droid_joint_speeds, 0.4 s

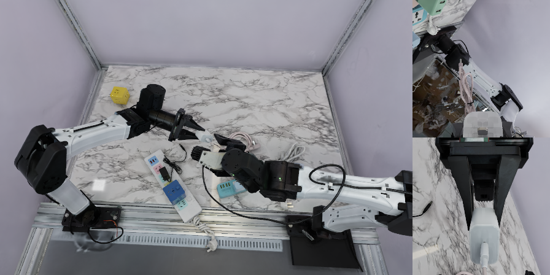R joints 77 79 62 -16 35 -29, 185 -35 256, 71 54 -45, 66 -31 68, 55. L joints -38 99 65 5 63 -109, 245 13 226, -23 -95 -22, 65 -32 69, 26. Camera -114 -29 872, 47 3 -88, 4 -100 -1

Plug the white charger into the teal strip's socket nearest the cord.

[-0.06, 0.22, 0.19, -0.04, 0.03, 0.03, 0.42, 0.00, 0.00, 0.00, -0.01, 0.00, 0.00, 1.00]
